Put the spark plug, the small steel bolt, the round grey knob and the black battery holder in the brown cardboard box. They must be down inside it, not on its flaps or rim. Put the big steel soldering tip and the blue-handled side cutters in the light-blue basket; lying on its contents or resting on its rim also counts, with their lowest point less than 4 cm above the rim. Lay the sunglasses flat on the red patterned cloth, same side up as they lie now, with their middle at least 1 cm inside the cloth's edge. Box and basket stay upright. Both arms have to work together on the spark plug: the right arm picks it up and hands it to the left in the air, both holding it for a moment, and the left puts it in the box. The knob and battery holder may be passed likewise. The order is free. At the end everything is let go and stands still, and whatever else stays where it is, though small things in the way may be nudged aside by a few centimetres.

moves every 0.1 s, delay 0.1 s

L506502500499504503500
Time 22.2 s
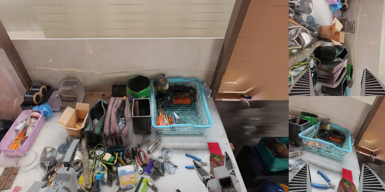C543 R566675347502541591594468512119e588624187 L435671347498537593497407537119e450634183

L512504500498509506500
L514502501498510506500e458502500
L515502502499510506494e455501501
L515504501498510507494
L516505500498511507500
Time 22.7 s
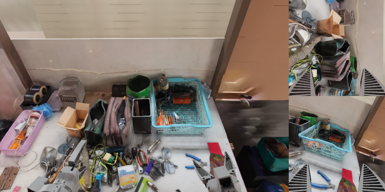C543 R566675347502541591594468512119e588624187 L441674347508541591513409540113e437635183

L511501501499507504500
L511503500499507505500
L514504500498509506500
L516504501498511507500
L510502501499507504500
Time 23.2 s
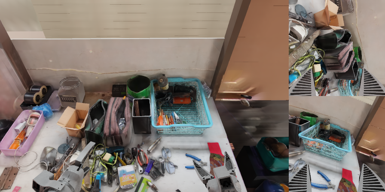C543 R566675347502541591594468512119e588624187 L447675347518545588528412539112e427638187

L511502501499507504492
L513504500498509506492
L515504501498511508500
L510503501499507505500
L510502501499507505500
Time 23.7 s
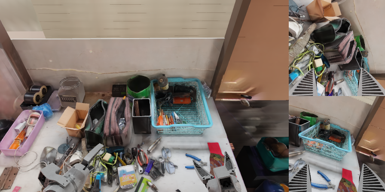C543 R566675347502541591594468512119e588624187 L453677348525549583541417537104e416641193

L513504500498509506500
L515504501498511507500
L509502501499507505500
L509502501499507505492e475497518
L513504500498510506492e467495525
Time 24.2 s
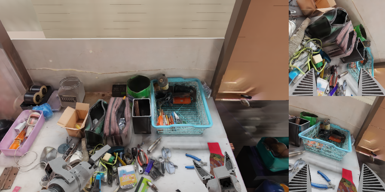C543 R566675347502541591594468512119e588624187 L459679348531555578553422534100e407643201

L513504501498511508500
L507502502499506505500
L509502502500507505500
L513504500498509506500e467485531
L515504501498511507500e460479540
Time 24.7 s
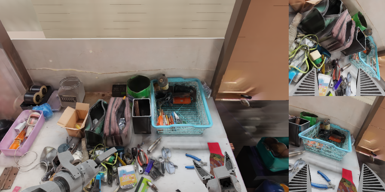C543 R566675347502541591594468512119e588624187 L464680348537561571565429527095e394640213

L508504501499507505500
L508503501499507505493
L512504500498509506493e474477538
L513503502498511508500e470468548
L507503501499507506500
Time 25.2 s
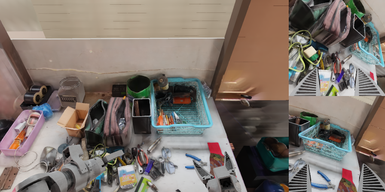C543 R566675347502541591594468512119e588624187 L471683347541567562575437519088e381631230

L506502503500506506500
L511505501498508506500e483466541
L512503503498510507500e482453551
L506503502499507506500
L506501503500507506492
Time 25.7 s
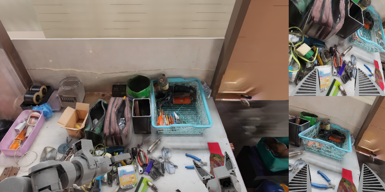C543 R566675347502541591594468512119e588624187 L475684348542573554583445510088e373616249

L511503502499509506492
L511501506499510508500
L505497508501506505500
L501492515503506506500e502497523
L510502503499509506500e504524530
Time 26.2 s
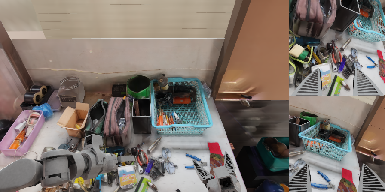C543 R566675347502541591594468512119e588624187 L480689345541579544588453501079e373604266

L515492511501512507500e508530539
L512484517504508504500e506517529
L513483518504507504492
L513498506500509506492
L513491515502510507500
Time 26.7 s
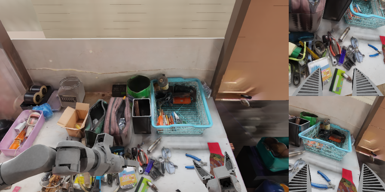C543 R566675347502541591594468512119e588624187 L486692343540585534592461489071e375609280

L508485519504507505500e508474535
L509485519504507505500e511471536
L512491514502509506500
L515488518503510506500
L510489514503507504500
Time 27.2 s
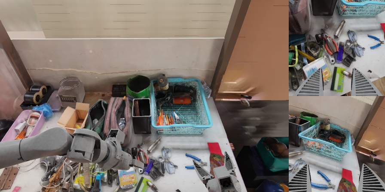C543 R566675347502541591594468512119e588624187 L491693346535590527592471475071e381598299

L511491510502507504493
L513500503499509506493e524477531
L516498506499511507500
L511494508501507504500
L510499503500507504496
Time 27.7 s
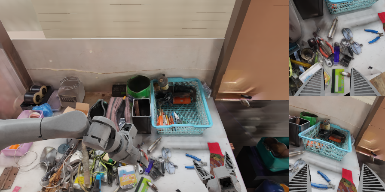C543 R566675347502541591594468512119e588624187 L496691348531593522590479463063e392589313

L512504500498509506500e530478524
L515502502498511507500e538473527
L511496506501507504500
L511498503500507505500
L512503500498510507500e536479517
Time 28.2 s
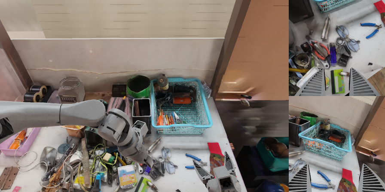C543 R566675347502541591594468512119e588624187 L501693348524596515587486452059e404581322

L515504501498512507500e544474517
L511498504500507504500
L510499502500507504492
L511503499498509506492e541481508
L514504499497511508500e552477508
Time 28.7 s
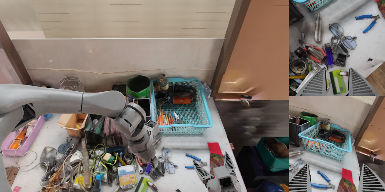C543 R566675347502541591594468512119e588624187 L506696348516598507579491440051e420574328

L511498504500507505500
L511501501500507504500
L511506499498509506500e543487500
L514507498497510507500e553486498
L511501502500508505500
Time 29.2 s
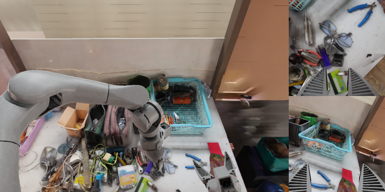C543 R566675347502541591594468512119e588624187 L512698349507600503570497429051e439568330

L507505500500505503494
L504510500499504502494
L504512499499503502500e519501498
L503511498499503502500e519499497
L505507501500503502500
